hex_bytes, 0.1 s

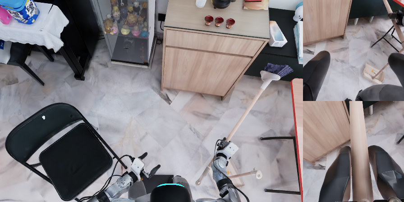R 385 1131 222, 46 49 74, 79 15 -59, 18. L -4 1044 117, 71 37 60, 70 -29 -65, 69. Camera 1869, -1 93 37, 100 1 0

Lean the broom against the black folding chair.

81A7C17F47F780B820FFF80A82582E7DA7E87F800B
